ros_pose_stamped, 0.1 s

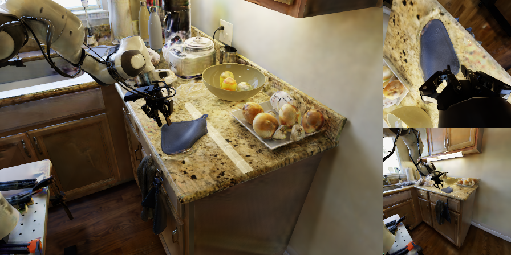R 619 156 21, 22 -32 -92, -71 59 -38, 40. Camera 414 -721 655, 28 76 -59, 94 -34 0
pose: {position: {x: 0.6193, y: 0.1564, z: 0.0211}, orientation: {x: -0.407, y: 0.891, z: -0.197, w: 0.035}}
gripper: {position: 0.0401}

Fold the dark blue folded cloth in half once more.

gripper: {position: 0.0000}
